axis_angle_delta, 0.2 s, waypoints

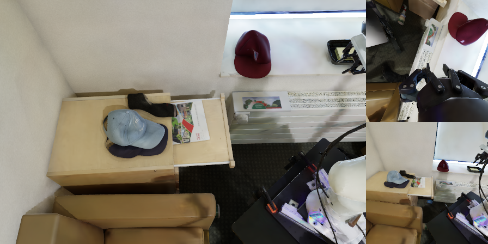R 338 -462 230, 32 11 -94, 90 -35 27, 49. Camera 189 547 1196, 35 -29 -89, -64 -77 0

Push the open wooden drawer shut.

position: 1.3 4.1 -0.4; rotation: -0.03 -0.91 0.41 8.0; gripper: 4.9
